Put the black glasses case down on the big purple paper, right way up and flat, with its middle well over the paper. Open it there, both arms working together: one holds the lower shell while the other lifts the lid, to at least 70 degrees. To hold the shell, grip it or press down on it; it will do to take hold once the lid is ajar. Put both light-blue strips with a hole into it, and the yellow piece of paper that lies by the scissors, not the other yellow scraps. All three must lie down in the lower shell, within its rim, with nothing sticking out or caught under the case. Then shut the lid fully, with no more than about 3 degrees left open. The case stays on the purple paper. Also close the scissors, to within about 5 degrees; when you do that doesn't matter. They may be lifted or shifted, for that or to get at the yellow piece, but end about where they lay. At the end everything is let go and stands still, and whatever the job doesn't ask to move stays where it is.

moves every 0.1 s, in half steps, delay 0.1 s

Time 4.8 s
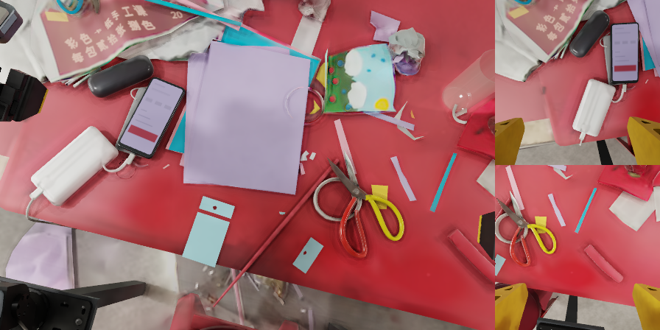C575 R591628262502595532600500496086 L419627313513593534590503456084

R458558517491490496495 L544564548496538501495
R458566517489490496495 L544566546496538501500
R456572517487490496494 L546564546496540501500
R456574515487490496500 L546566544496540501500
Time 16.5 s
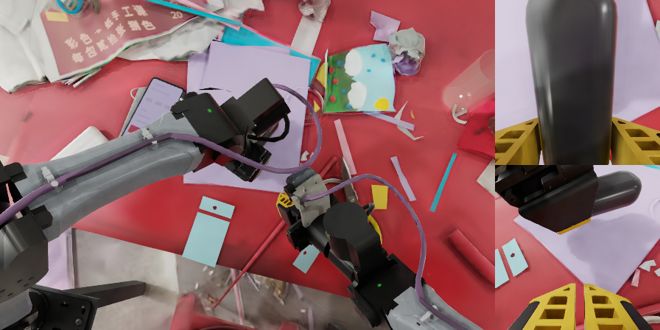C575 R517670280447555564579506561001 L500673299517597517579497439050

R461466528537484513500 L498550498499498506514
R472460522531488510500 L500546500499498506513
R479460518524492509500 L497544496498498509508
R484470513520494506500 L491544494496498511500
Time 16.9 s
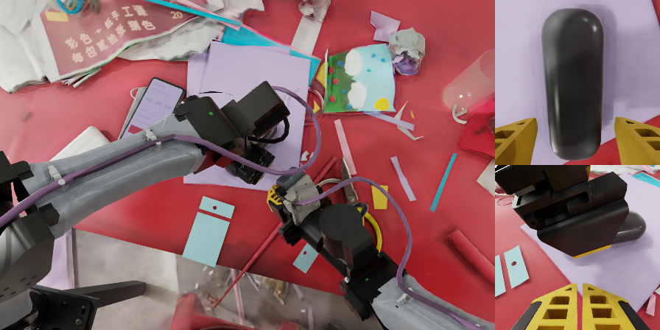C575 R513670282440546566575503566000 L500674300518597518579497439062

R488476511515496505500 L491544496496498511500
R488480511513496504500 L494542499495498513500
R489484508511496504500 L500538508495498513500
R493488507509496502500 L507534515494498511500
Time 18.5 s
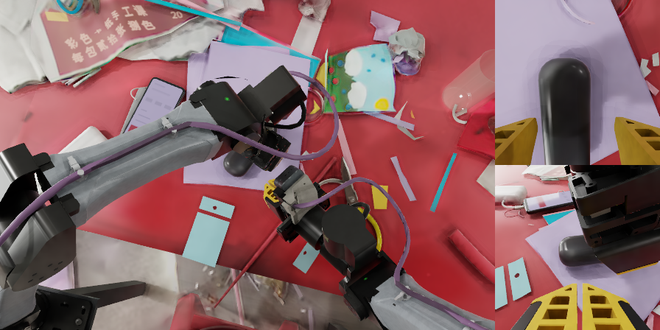C575 R512667284437539567573499568000 L507672305520596520579496439062

L482544500493500514500
L482542500493500514500
L484538499495500513500
L487524498496500509500
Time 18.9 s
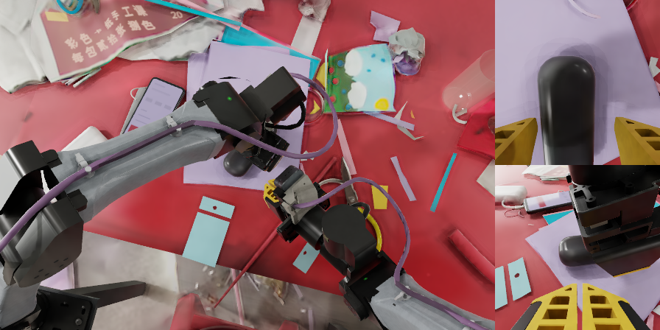C575 R512667284437539567573499568000 L506675305517597518580497440062

L494506501
L500496502
L503494504
hold
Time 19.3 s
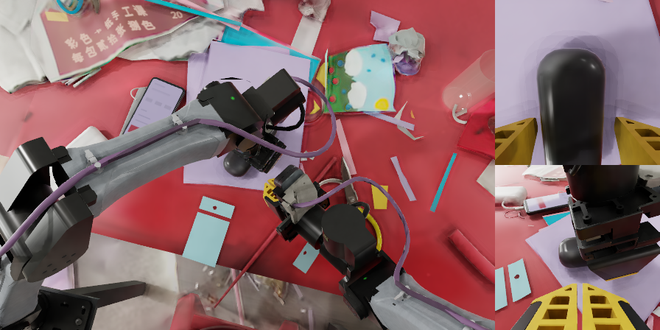C575 R511667284437539568573499568000 L505677305514598517580498440062

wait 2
L498494500500502500495
L498486502502502498495
L496490503500502500492
L496494503500500500492
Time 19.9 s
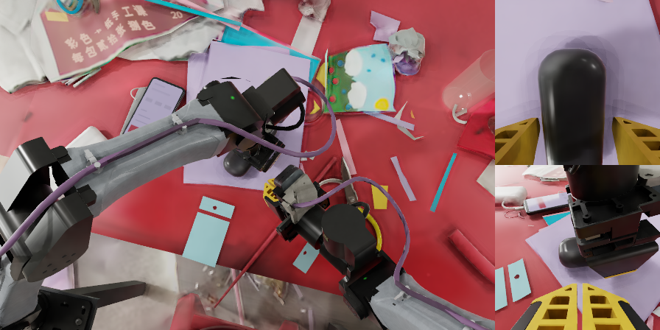C575 R511667284437539568573499568000 L505677305514598517579499439057

L502494500499502496492
L507496496497502495492
L517486493493504485492
L524478489489506474495
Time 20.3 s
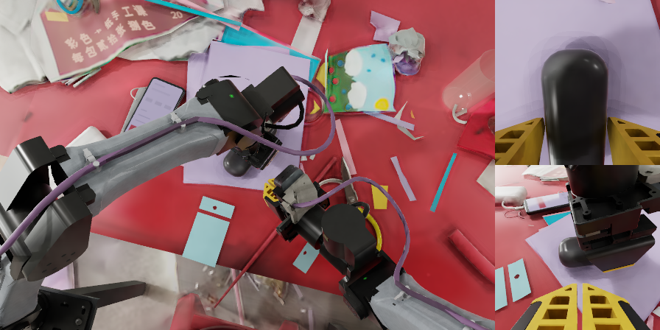C575 R511667284437539568573499568000 L504677306514598517579499439050

L523472491480506463495
L518468490472508455506
L516470489469508449500
L516472487467508447500
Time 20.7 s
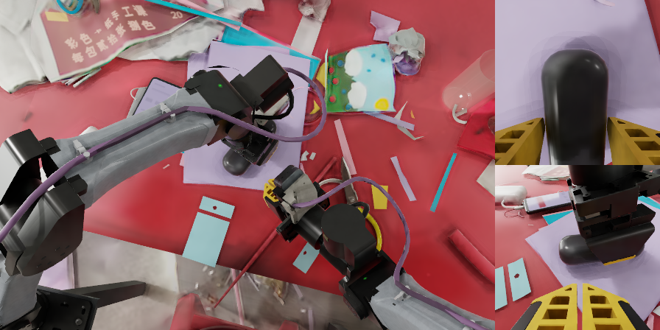C575 R511667284437539567573499568000 L504677306523597508578486439050

L512476487472506455500
L510478488476504462500
L505480487481504467500
L504482487484502473500
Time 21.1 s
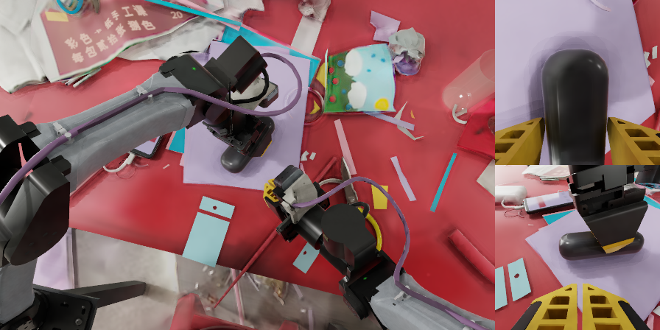C575 R511667284437539567573499568000 L503676307539592495574466443050

L502482489487502476500
L499480494490500482500
L500482492493500485500
L502482491495500487500
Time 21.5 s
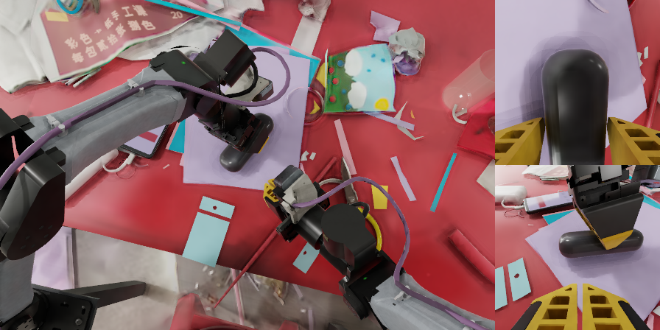C575 R511667284437539567573499568000 L503676308545589490572458445050

L504482487495502487500
L505482487498502488500
L505482487498502488500
L505482487498502488500
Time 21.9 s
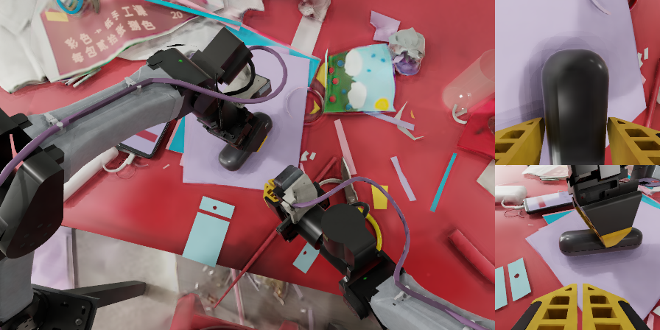C575 R511667284437539567573499568000 L502676308546588490572457446050

L505482487496502491500
L506482489496502493500
L507482493499502494500
L507484495
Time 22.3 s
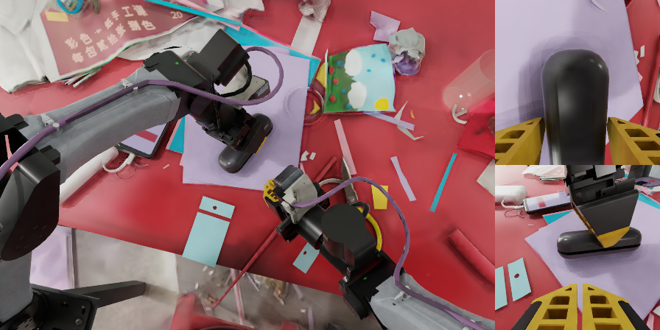C575 R511667284437539567573499568000 L502676307548587489571454446050

L505486497
L504490499
L502494502
hold
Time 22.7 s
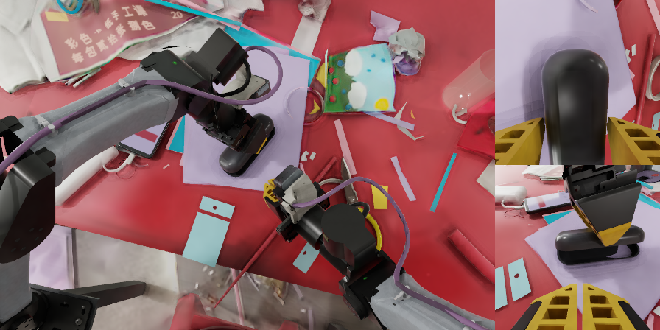C575 R511667284437539567573499568000 L503674306550586488569452446050

hold
hold
R491504516500504502500
R482506532503508504500
R469522547500508502500
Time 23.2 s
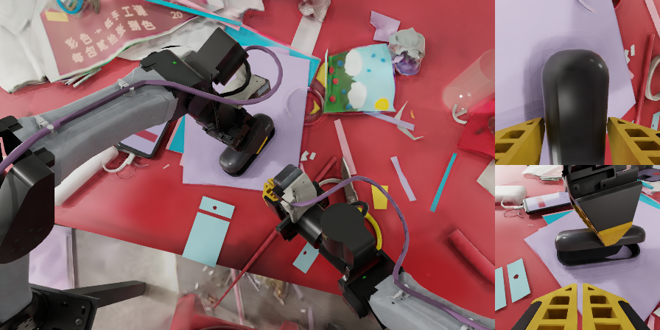C575 R511667285438539567573499568000 L503674306550586488569452446050

R459532549500508502500
R458526547503508504500
R464518542503506504500
R473504536507506505500
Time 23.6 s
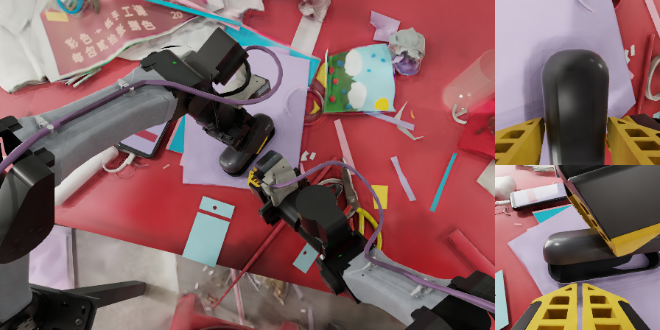C575 R504675292439542567574500568000 L503674306550586488569452446050

R478494533509506506500
R486500519507506505500 L504498501500500498500
R492506512505506505500 L508496498499500496500
R496504503505504503500 L511492496493502487500
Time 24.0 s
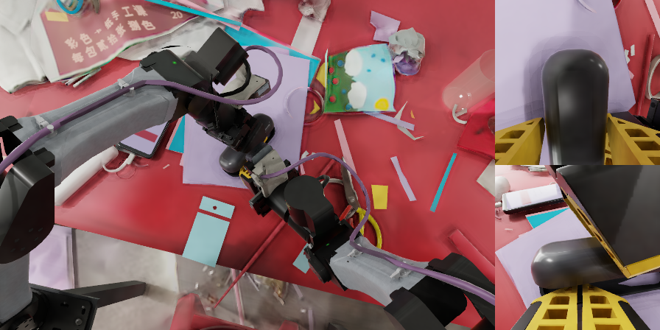C575 R501676296439541568574500567000 L503674306550586488569452446050

R499508496502502502500 L513486493488504480500
R501508496 L511490492478506470500
R501508496 L508496490470506461500
R501506496 L504498491464506454500
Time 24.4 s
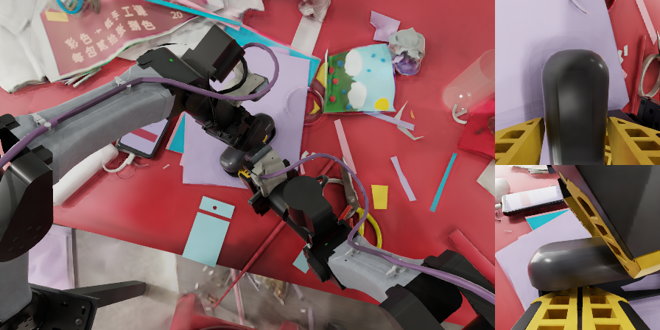C575 R501677296439540568574500567000 L503673306555582484566446448050

R499504496 L501502494464506452500
R499504496 L501502496464506452500
R501502496 L503506493463508450500
L503514493462508451500
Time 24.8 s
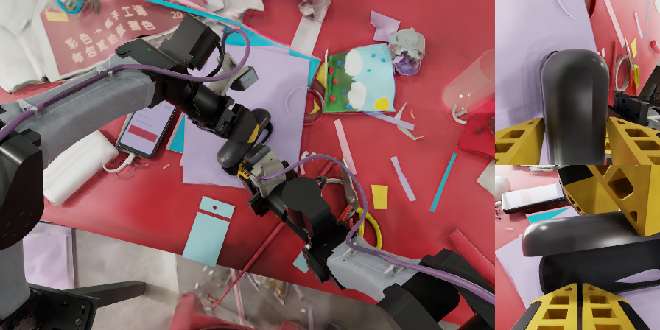C575 R500677296438540568574500567000 L502669307570567475555428458050

R504500499 L500520492460508451500
R505502497 L496528493460508453500
R504504497 L495530493463506457500
R504504497 L496524493470506463500
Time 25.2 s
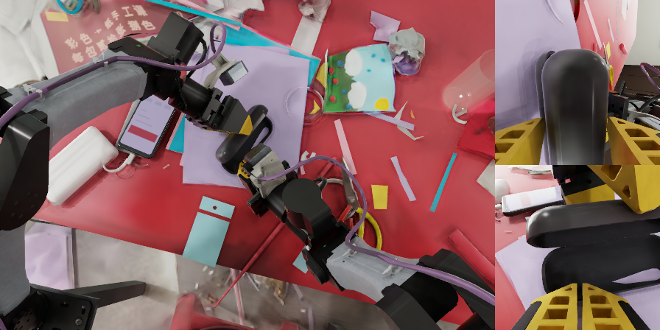C575 R501677296439539569575499566000 L501669309581549466540413470050

L496518493478506470500
L500516490484506479500
L500518490486504482500
L498522490487504486500
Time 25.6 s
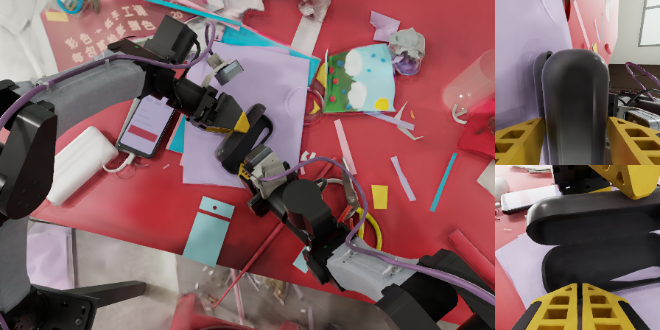C575 R501677296439539569575499566000 L500669309585538463531408476050

L498524492489504488500
R501510496495500497500 L496526493488504490500
R505520493491500494500 L496528493488504492500
R502494489492496491500 L496524493491502494500
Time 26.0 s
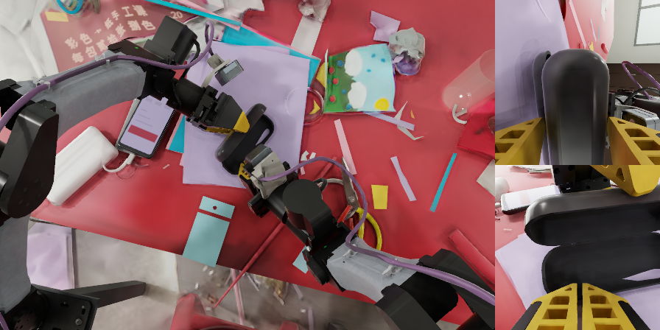C575 R501677296439539569575500566000 L500669309585535461528407477050

R502466487491492487500 L499516494495502495500
R501440484496480480507 L503512493
R498416482504470477507 L501512494
R494424481509458474509 L501508496
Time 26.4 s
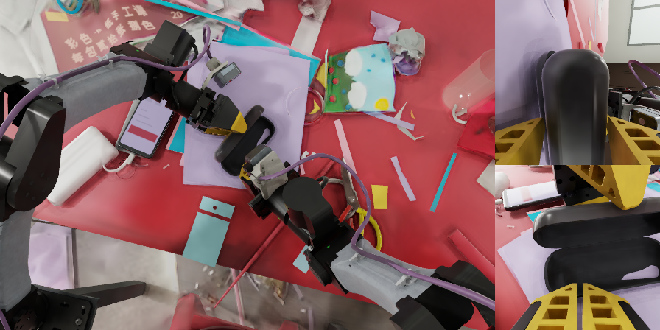C575 R502674294440544566573498568002 L500671309586531460525405480050

R494448479510452469506
R498472478507448464509
R501484473505446462506
R500476471507444464509
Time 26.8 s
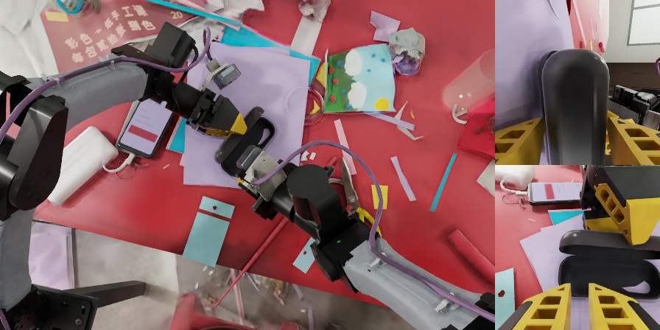C575 R501670291435551556558486580012 L500672309586531460525405480050

R498466472507444466506
R500462469508444468509
R500462469508444468506
R503472465506444468509
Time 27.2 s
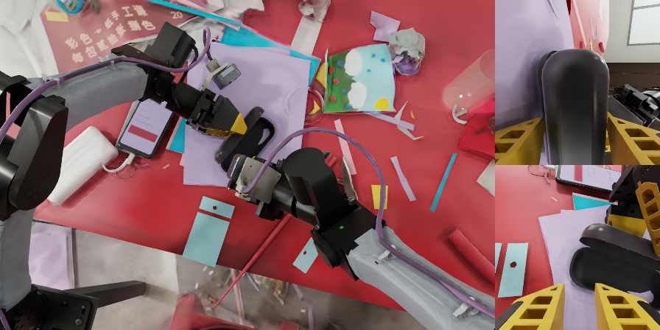C575 R501670288434562542535475591022 L500672309586531460525405480050

R503480463503444467506
R502478461502442467508
R500478461502442467506
R502484459499444465509
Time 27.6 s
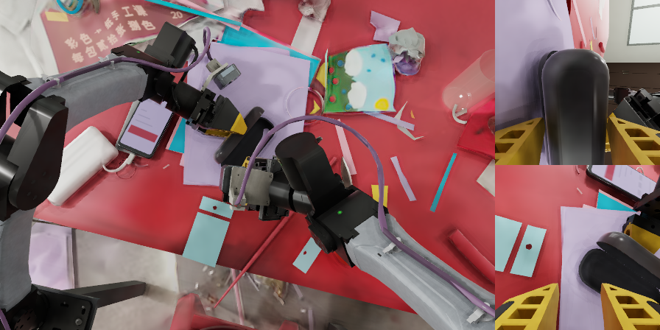C575 R500668286437572531508467594033 L500672309586531460525405480050

R505496456496444462506
R505506452494444458508
R504512450494444458506
R506510450493446456509
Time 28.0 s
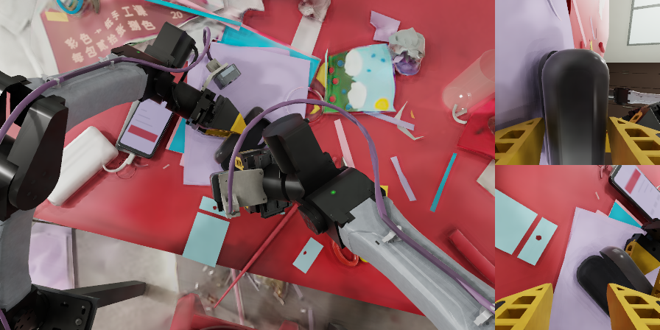C575 R499665285443580520481463591043 L500672309586531460525405480050

R511506453493448456506
R512504457495448456509
R514504456495448456506
R515504454493448455508
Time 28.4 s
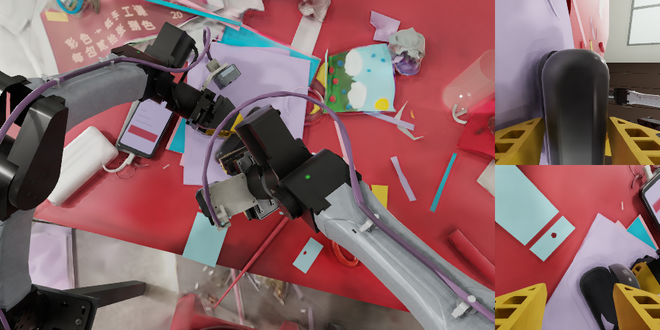C575 R496665282454588511455466583054 L500672309586531460525405480050

R515504454492448453506
R518504456492448453509
R521502453492448451506
R525502452490448451508
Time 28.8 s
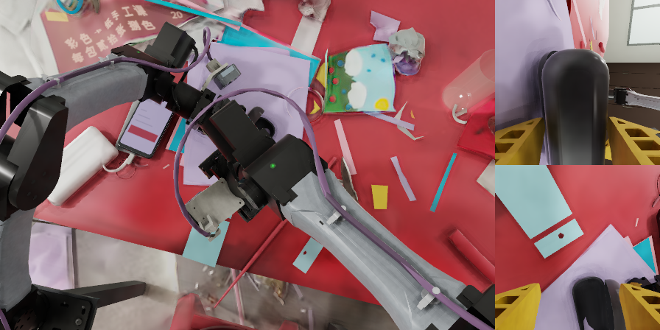C575 R493664281468594507432472568064 L500672309586531460525405480050

R527500452490448449506
R522500459492450451513
R519500463495452454511
R512510467494458462506
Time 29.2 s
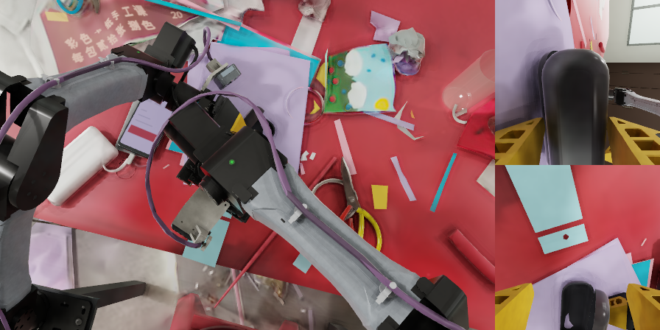C575 R489664280483598506415482550078 L500672309586531460525405480050

R510520467494466469500
R509524472491474475500
R515520473492480479500
R523518473488486482500
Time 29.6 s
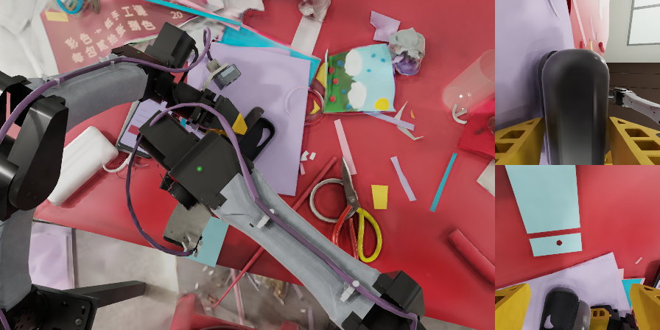C575 R484667279490599507408488537081 L500672309586531460525405480050

R531516471486490482500
R533518471486494482500
R534524469484494483500
R536530468484494483500
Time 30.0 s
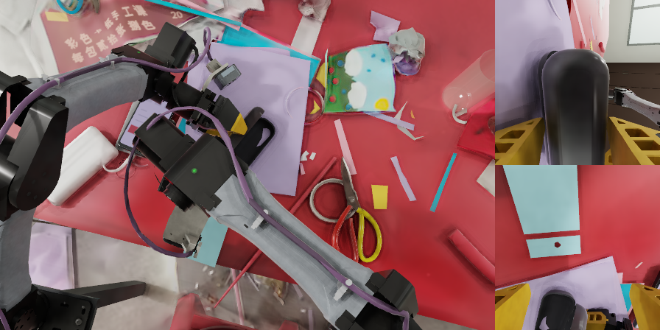C575 R484668279491599507407489534081 L500672309586531460525405480050

R534532469484494483500
R529522474487494486500
R522508479490494490500
R522506479490494490500
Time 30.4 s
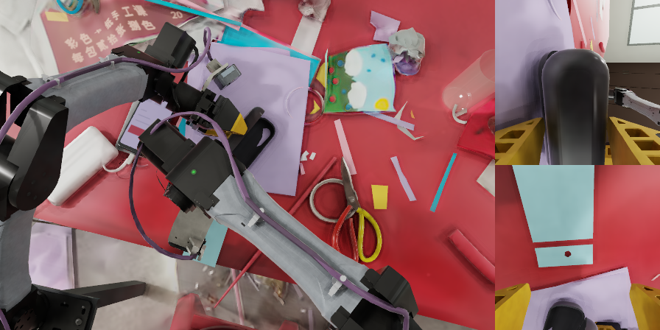C575 R486672278495600504406494534081 L500672309586531460525405480050

R522502479490494490500
R522502479490496490500
R522502479490496490500
R522502479490496490500
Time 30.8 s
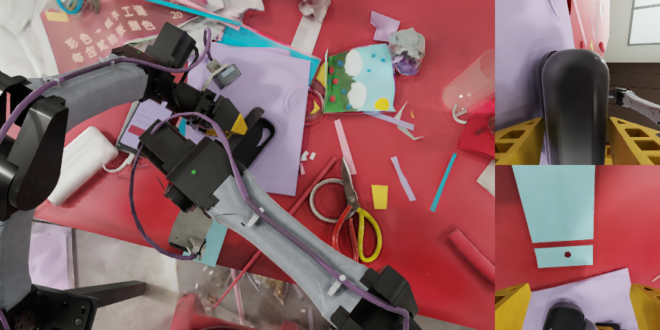C575 R486672278495600504406494534081 L500672309586531460525405480050

R522502479490496490500
R519502482492498491500
R514502487495500493500
R509502492
